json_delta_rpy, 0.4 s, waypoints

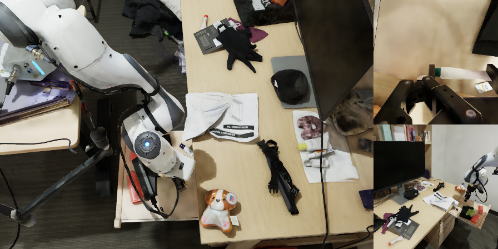R 469 -478 0, 20 7 -98, -29 96 1, 68. Camera 460 -835 1071, 5 46 -89, 99 -11 -1

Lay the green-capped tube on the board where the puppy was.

{"arm": {"position": {"x": 0.8, "y": -61.8, "z": -28.4}, "rotation": {"roll": -0.4, "pitch": 0.6, "yaw": -4.0}, "grip": 0.32}}
